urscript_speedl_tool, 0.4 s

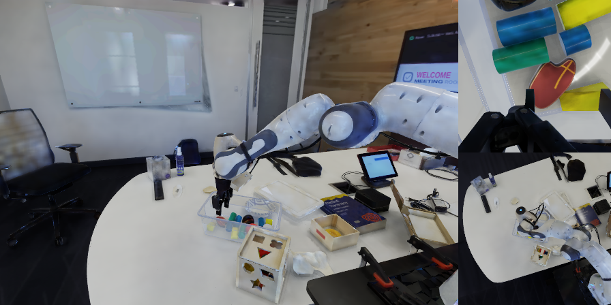R -15 580 839, 0 100 -1, -49 -1 -87, 62. Camera 664, 1 35 94, 100 -2 0

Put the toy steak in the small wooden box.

speedl(in_tool([-0.001, -0.001, 0.001, 0.00, 0.00, 0.00]), a=5)
rq_move(77)
